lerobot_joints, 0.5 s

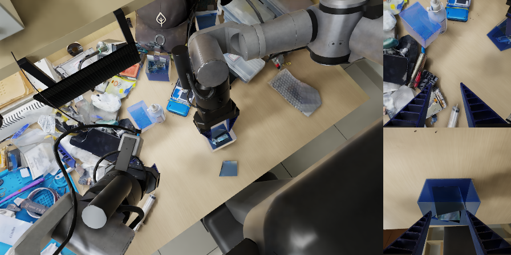R joints -71 -20 69 -76 -86 88 -15, 238 19 55, -34 5 -94, -11 -99 -1, 61. L joints -40 104 -71 -138 51 24 65, 271 253 121, 35 -35 -87, -71 -71 0, 51. Camera 144 183 732, 22 -15 -96, -55 -84 0
{"right_j1.pos": -71.1, "right_j2.pos": -19.5, "right_j3.pos": 68.9, "right_j4.pos": -75.9, "right_j5.pos": -85.7, "right_j6.pos": 87.8, "right_j7.pos": -14.6, "right_grip.pos": 59, "left_j1.pos": -39.5, "left_j2.pos": 104.4, "left_j3.pos": -71.1, "left_j4.pos": -137.8, "left_j5.pos": 51.2, "left_j6.pos": 24.4, "left_j7.pos": 65.5, "left_grip.pos": 50}

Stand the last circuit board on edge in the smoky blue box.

{"right_j1.pos": -73.4, "right_j2.pos": -21.9, "right_j3.pos": 66.7, "right_j4.pos": -80.9, "right_j5.pos": -88.1, "right_j6.pos": 90.8, "right_j7.pos": -11.0, "right_grip.pos": 53, "left_j1.pos": -39.5, "left_j2.pos": 104.4, "left_j3.pos": -71.1, "left_j4.pos": -137.8, "left_j5.pos": 51.2, "left_j6.pos": 24.4, "left_j7.pos": 65.5, "left_grip.pos": 49}
